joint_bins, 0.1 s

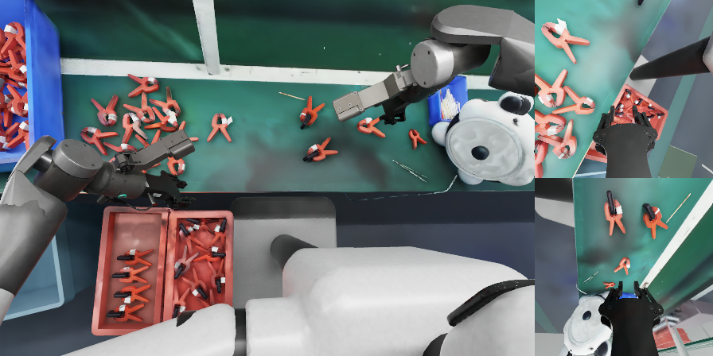R joints 128 21 -130 -107 45 45 55, 376 -128 154, 10 -16 -98, 95 32 4, 26. L joints -43 107 74 -119 -50 26 -56, 199 319 64, -6 -50 -87, -81 -49 34, 41. Camera 150 195 718, 13 -10 -99, -2 -99 10

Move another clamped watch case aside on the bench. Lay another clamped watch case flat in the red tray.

129 132 125 128 126 125 129 91 126 122 126 124 121 141 138 146
